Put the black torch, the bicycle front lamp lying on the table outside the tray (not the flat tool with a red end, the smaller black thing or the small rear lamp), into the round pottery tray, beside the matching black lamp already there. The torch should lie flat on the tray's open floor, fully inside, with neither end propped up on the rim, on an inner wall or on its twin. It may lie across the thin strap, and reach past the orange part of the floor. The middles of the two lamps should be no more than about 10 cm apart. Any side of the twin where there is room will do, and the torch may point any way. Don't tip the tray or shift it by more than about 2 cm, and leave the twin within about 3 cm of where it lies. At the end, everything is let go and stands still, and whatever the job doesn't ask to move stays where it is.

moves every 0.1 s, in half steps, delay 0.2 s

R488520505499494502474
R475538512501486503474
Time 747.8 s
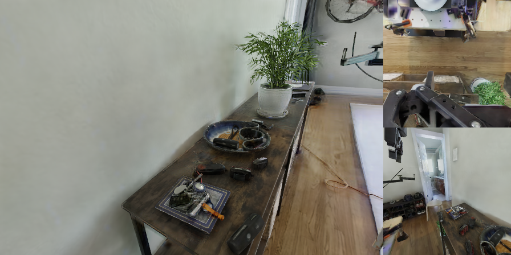C525 R569502307523596486444501417088e662439271

R454572521499472506478
R439596528499462506487
R433612531499452506500
R432616533499448506500
R434612532500446509500
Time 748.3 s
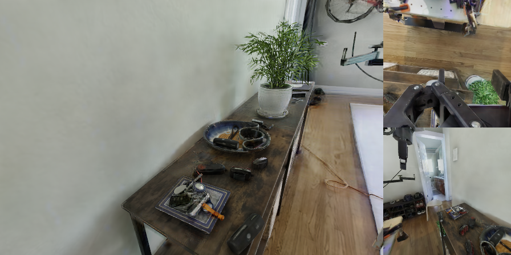C525 R563512309520597488454499411063e659437273

R435606531500444509500
R440600531499444511500
R441596529499444511500
R442596530499444511500
R442596530499444511500
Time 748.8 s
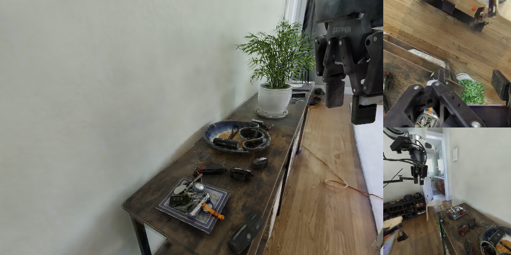C525 R551532314517598494486497401063e648434280

R442598530499444511500
R443600528499444511500
R443602528499444511500
R443606528499444511500
R442612530499444511500
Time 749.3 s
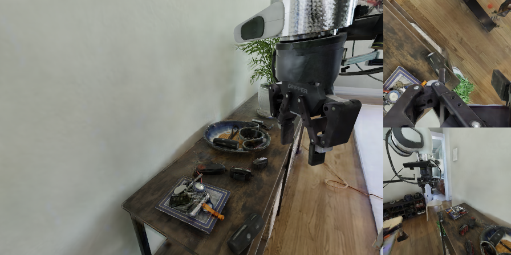C525 R540550319510599499521496402063e636433287

R440618531499444511500
R440626531499446511500
R438634530500448509500
R443626528499458506500
R447616526500470504500
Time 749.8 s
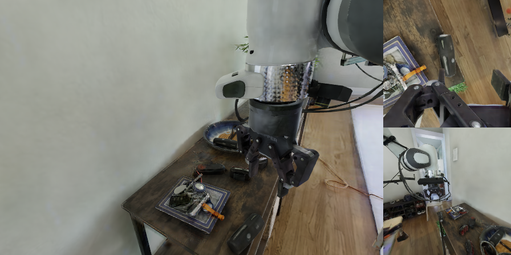C525 R531571323502600500553499415063e619435295

R453592524499482502500
R458574523500490500500
R466544520502494501500
R474522518
R481508514
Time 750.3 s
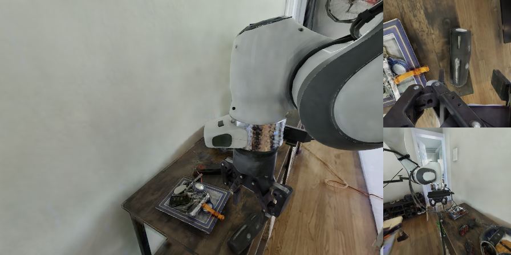C525 R525590325501600499564499423063e603441302

R484500512
R487498511
R490498510
R491500509
R494502506
